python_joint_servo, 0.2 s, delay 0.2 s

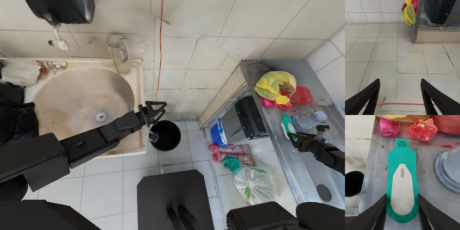R joints -30 108 79 -109 -95 -3 -9, 280 -546 47, 76 -3 -65, -4 -100 1, 42. L joints 79 -54 -113 106 -18 29 9, 429 95 134, 40 -92 0, 1 0 -100, 61. Camera 184 153 623, 39 -17 -90, -13 -98 12
right.servo_j([-0.524, 1.877, 1.376, -1.899, -1.653, -0.053, -0.159])
right.gripper.move(0.042)
left.servo_j([1.370, -0.943, -1.978, 1.845, -0.308, 0.509, 0.153])
left.gripper.move(0.061)

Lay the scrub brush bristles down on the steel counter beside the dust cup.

right.servo_j([-0.516, 1.860, 1.406, -1.904, -1.642, -0.082, -0.201])
right.gripper.move(0.029)
left.gripper.move(0.062)
